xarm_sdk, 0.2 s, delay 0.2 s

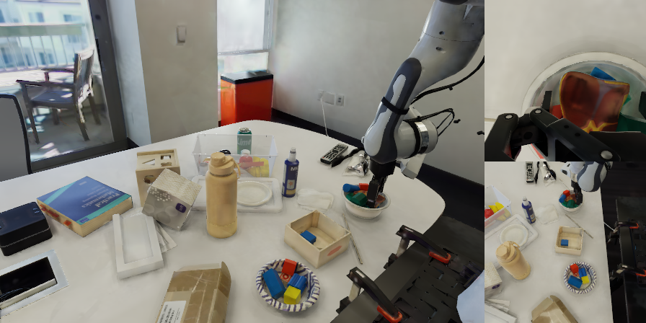R 390 -360 60, 0 -10 -100, -23 97 -10, 86. Camera 44 529 639, 66 -59 -47, -65 -76 2
arm.set_servo_cartesian([389.7, -360.1, 60.3, -174.5, -1.5, -166.6])
arm.set_gripper_position(832)

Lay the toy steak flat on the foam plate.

arm.set_servo_cartesian([391.5, -360.8, 51.1, -174.3, -1.5, -167.0])
arm.set_gripper_position(823)
